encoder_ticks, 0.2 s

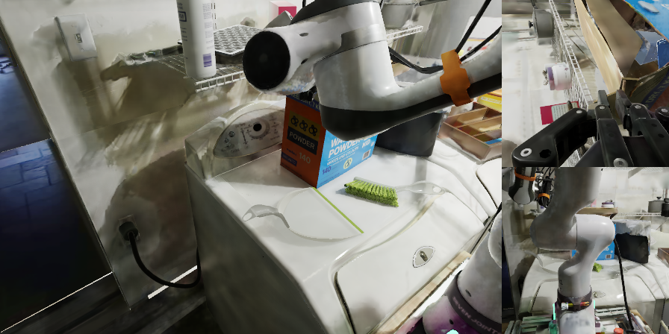R joints 3 -26 28 -141 -66 104 27, 460 14 356, 47 -84 -28, -12 26 -96, 11. Camera 9 529 559, 66 -47 -58, -58 -81 0
2080,1750,2364,440,1300,3229,2352,11

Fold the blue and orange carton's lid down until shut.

2092,1744,2393,493,1325,3169,2299,52
